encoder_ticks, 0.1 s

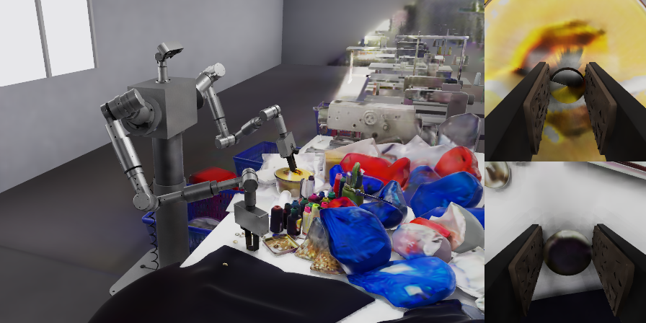R joints 124 -86 -93 -78 32 101 -38, 479 -305 16, 3 5 -100, 87 -50 0, 33. L joints 57 115 -84 -99 6 108 -29, 496 274 134, 33 0 -94, 0 -100 0, 23. Camera 933 -1678 887, -32 88 -34, 94 34 0
3464,1075,995,1164,2415,3200,1615,33,2691,3357,1097,918,2117,3272,1721,23

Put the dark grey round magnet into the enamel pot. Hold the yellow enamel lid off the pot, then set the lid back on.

3483,1073,1004,1125,2419,3248,1639,0,2686,3341,1082,877,2106,3303,1736,0
